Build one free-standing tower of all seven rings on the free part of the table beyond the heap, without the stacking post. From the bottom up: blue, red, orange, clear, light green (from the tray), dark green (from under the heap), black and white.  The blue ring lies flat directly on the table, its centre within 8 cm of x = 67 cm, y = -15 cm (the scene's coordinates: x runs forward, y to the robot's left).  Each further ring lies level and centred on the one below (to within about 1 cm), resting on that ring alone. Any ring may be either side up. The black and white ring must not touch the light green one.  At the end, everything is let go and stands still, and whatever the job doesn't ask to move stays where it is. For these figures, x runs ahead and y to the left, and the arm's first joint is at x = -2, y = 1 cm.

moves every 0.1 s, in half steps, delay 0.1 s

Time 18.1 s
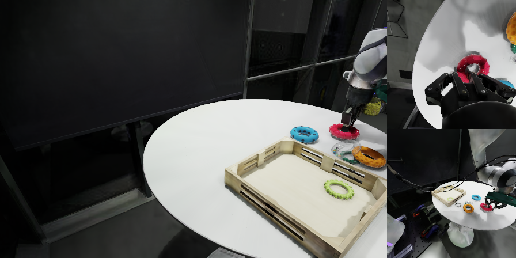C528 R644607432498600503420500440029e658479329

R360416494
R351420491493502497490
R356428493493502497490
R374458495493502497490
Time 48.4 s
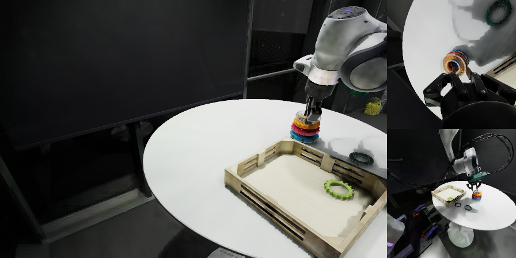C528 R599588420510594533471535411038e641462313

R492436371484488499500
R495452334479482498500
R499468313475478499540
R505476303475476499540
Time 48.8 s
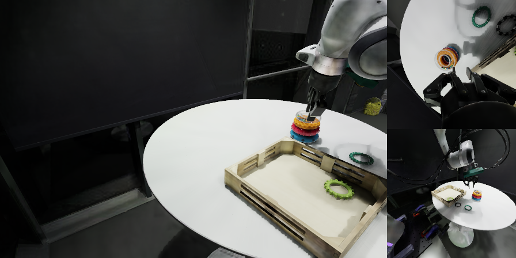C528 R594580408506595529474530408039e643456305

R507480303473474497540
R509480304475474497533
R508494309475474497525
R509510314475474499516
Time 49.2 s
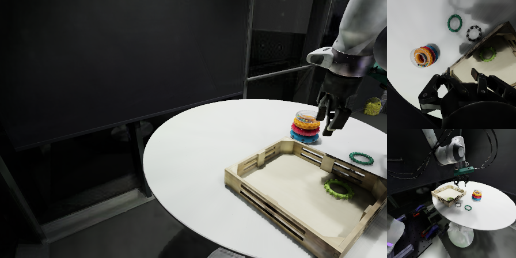C528 R591579382502598518484518403070e646448293

R513554344477474498508
R516592376477474498500
R515620423480476500500
R508634458482480504500
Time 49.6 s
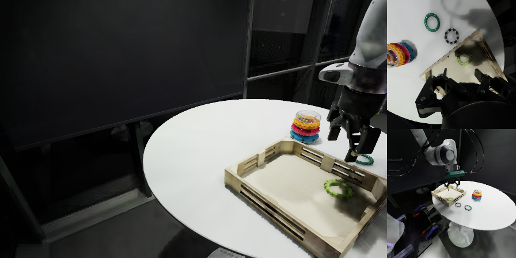C528 R592586361501600507495507400082e646446287

R500620482486484503500
R502602498490488502500
R499566504494490501500
R496534509498492500500
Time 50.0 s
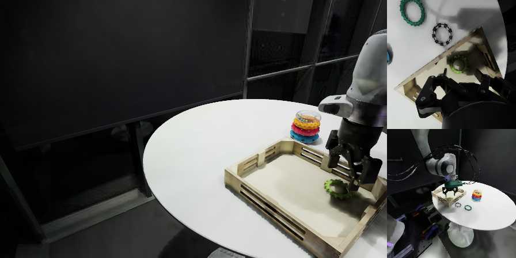C528 R593603356500600500500500400082e644451298

R494512509500492500500
R496500509502492500500
R499498506502494500500
R499498504502494498500
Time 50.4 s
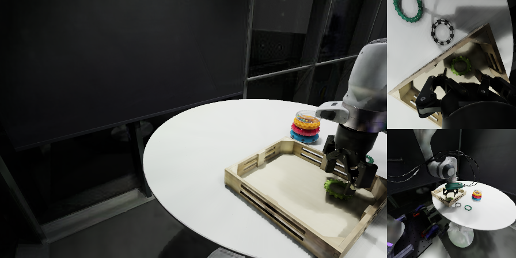C528 R592606357499600499501499400082e643453301

R500500502
hold
hold
hold
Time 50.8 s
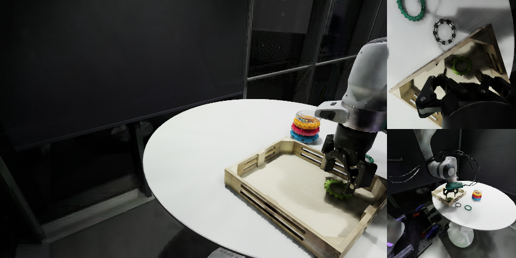C528 R592606358499600500503500400082e643453301

hold
hold
hold
R503514495
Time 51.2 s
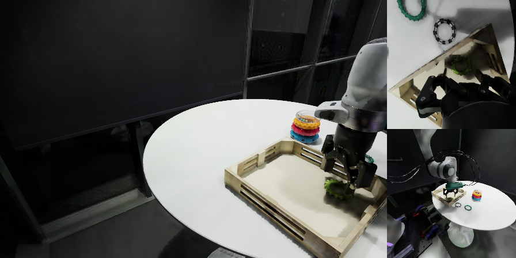C528 R592606358500600500503500400082e643453302

R507528493
R507534493
R503534493
R497524496
R493514497
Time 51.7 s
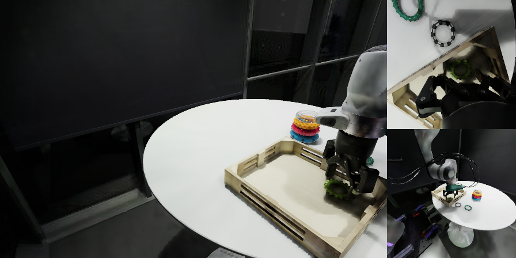C528 R594610357501600499505499400082e642455303

R492506500
R492502502
R492500502
R492500502503504504500
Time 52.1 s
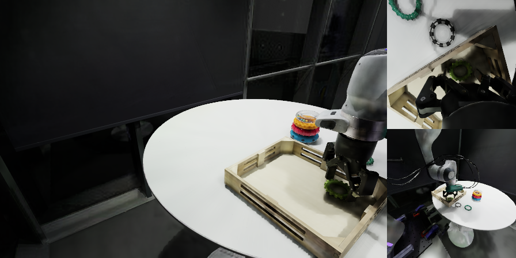C528 R594611356501600499505499400082e641455304

R494502499500504502460
R498502498500502502460
R499502496500502500460
R500500498500500500460
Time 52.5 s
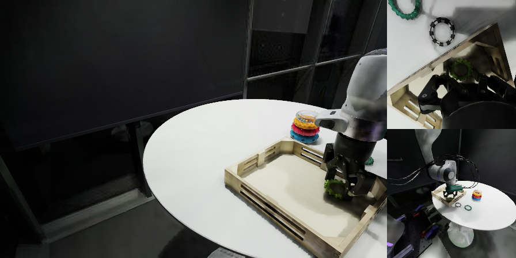C528 R593611357500600500504500400068e641456305

R500500498500500500460
R500500498500500500460
R500500498500500500460
hold
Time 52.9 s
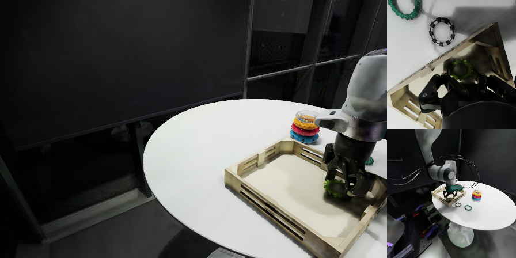C528 R593611357500600500503500400067e641456305

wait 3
R500476498
R500452498
R500406502
R505364505
R517342535
R527338564
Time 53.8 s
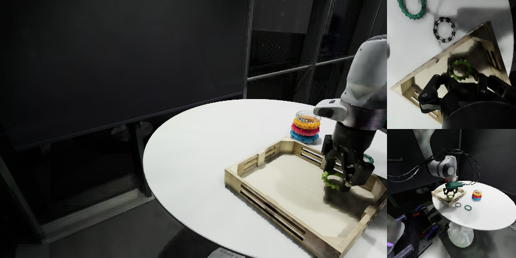C528 R591602358499600501502501400067e643452299

R533370601
R530406629
R526444648494496501490
R522470661492496502490
